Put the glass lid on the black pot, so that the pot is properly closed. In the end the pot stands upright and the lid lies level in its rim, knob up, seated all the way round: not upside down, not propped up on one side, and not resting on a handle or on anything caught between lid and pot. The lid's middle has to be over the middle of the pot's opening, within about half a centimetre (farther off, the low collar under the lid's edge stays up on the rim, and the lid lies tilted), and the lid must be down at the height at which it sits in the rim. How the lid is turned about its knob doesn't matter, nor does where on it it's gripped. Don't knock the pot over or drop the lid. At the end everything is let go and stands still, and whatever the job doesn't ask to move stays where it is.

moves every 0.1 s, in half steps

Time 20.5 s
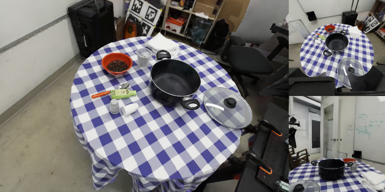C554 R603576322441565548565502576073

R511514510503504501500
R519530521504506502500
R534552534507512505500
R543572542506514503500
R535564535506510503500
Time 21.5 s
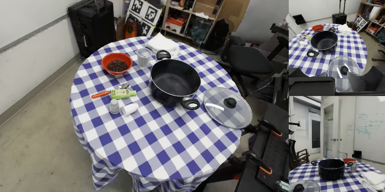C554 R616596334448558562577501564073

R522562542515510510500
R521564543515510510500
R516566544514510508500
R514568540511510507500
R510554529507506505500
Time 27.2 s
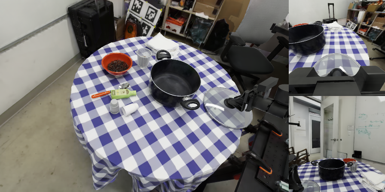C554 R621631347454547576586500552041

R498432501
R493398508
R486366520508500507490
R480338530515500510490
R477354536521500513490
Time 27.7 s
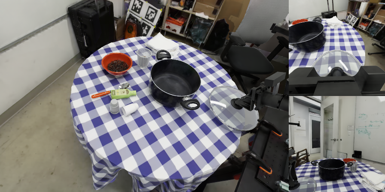C554 R624623343457556571586501551040

R477342539524498514490
R477344536524498514490
R480342530520498511490
R482352529523498512490
R484362528523498512490
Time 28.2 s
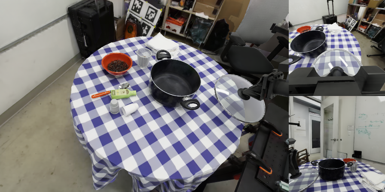C554 R623607345457555572586501551040

R485388525523498512490
R485408522520498511490
R485414525523498512490
R484412528524498514490
R480406533528498516490
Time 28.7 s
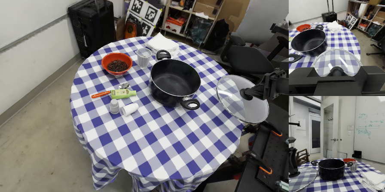C554 R624606344458558570586501551040

R479402535531498517490
R478406534530498515490
R481424527524498514490
R486454520517500509490
R492484509507500505490
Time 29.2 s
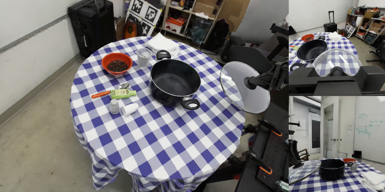C554 R621593348454546576586500551040

R497506502
R499510498
R499510498
R483508503496496498490
R469504506494494497490
R442500515490490494490
R420494521489484493490
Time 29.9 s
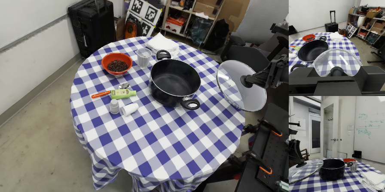C554 R616593350452547574584500554040

R436494514490488494490
R440502512489490493490
R441514509484490488490
R432522510480488486490
R424524509480488486490
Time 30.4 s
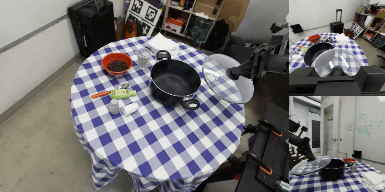C554 R600590356446550568579500562040

R426524508482488485490
R431524508483490487490
R429526509485490486490
R429528509485492486490
R432530507485492486490
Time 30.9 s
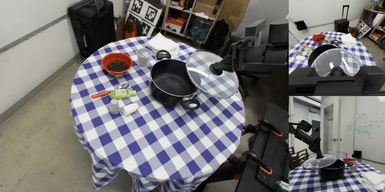C554 R583590361443555561573500568040

R431530505485492486490
R431532505485492486490
R436534505485494486490
R434536506486494487490
R435538503486494487490
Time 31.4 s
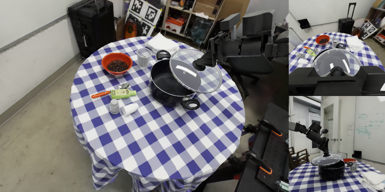C554 R566591366440557557569500572040

R447538501487494486490
R454538497487496486490
R464538493487496486490
R471536494488498488490
R482534492488498488490
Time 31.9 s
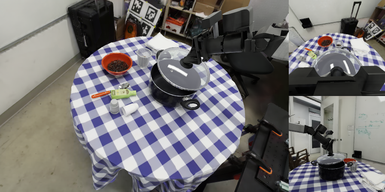C554 R554593369439558554566500575040

R488534488488498488490
R491532489488500488490
R491532489489500490490
R490532487491500489490
R492532486491500489490
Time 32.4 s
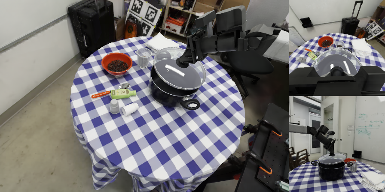C554 R550594370439559553566500575040

R492532486489500490490
R493532488489500490490
R500530488491500489490
R505530485489500490490
R509530483489500490490
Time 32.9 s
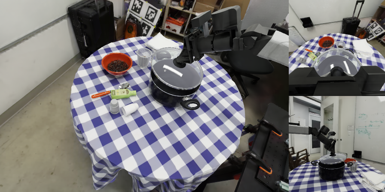C554 R548594371439559552565500576040

R509528483489500490490
R508526486492502491490
R508526486492502491490
R508524486493502492490
R506520490494502494490
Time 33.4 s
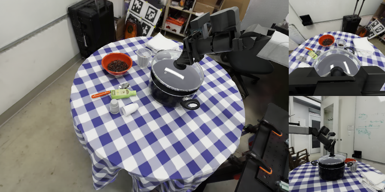C554 R548596369440562551565501576040

R506514494495502496490
R504510500
R504506502
R502500503
R500494504
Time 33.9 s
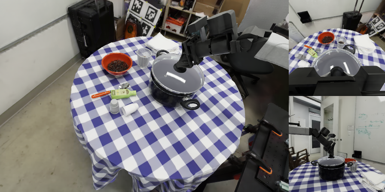C554 R549599368442565549565501576040

R500488504
R499488503
R499496505
R500502507500500500490
R498510508
R498518508499498498490
R499526505
R498532504497498495490
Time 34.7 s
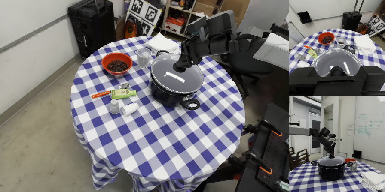C554 R548600369442565550565501576040

R499530503497498495490
R501524502497498495490
R503520501
R503516501
R503516501
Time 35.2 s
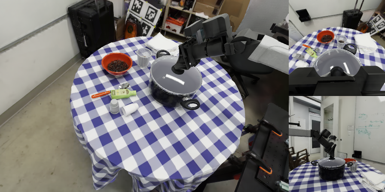C554 R548603369443566549565501576040

R503516501
R503518501497498495490
R503520501
R503520501
R505520497497498495490
R505518497
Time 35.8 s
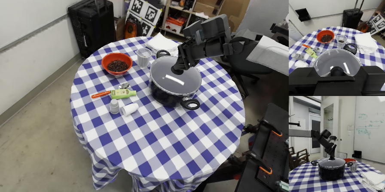C554 R548604370443566549565501576040

R506516499
R506516499
R506516499
R505516497
R504516500
R503516498
R503514498
R503512498
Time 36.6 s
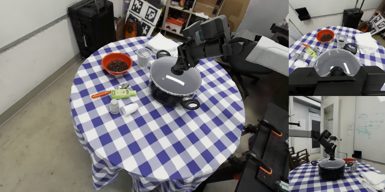C554 R548605370444567548565500576040

R504508500
R504504500
hold
hold
hold
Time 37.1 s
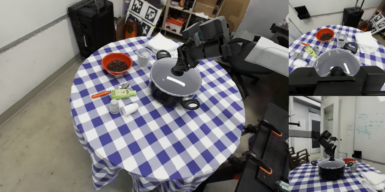C554 R548606369444568548565500576040

hold
hold
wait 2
R500496500501500502527
R500496500501500502527
R499496498500500500526
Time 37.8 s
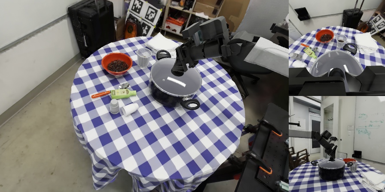C554 R547605371443566549565500576063

R505500493496500498507
R509508488494500494500
R509510488494500494500
R509508488494500494500
R507508489495500496500
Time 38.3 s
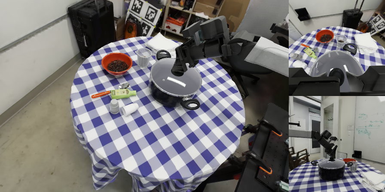C554 R548605370443567549565500576066

R505504493
R507488492499500498508
R511478487499500498508
R524460477500500500506
R533446469
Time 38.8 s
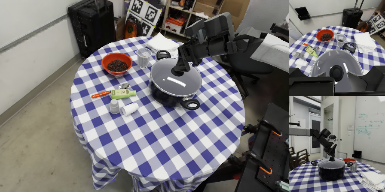C554 R551601368444568548565500576074

R544440460
R543438459
R541458462
R533476469
R518504483
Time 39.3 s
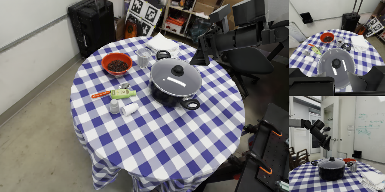C554 R560585361442565550565500576074

R507524492495500496500
R501534497494500494500
R501536497494500494500
R499534498494500494500
R499532498495500496500
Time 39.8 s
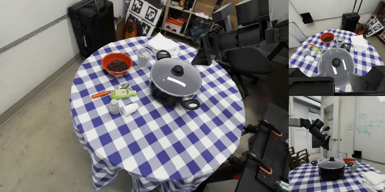C554 R560585360443565549565500576074

R499532498495500496500
R498530501495500496500
R495520503
R495514503
R495512503
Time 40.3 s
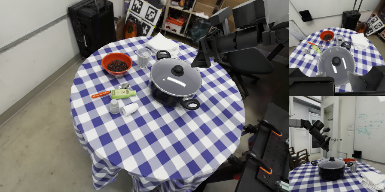C554 R561588360444567548565500576074

R495510503
R495504503
R497498502
R497492502
R497490502
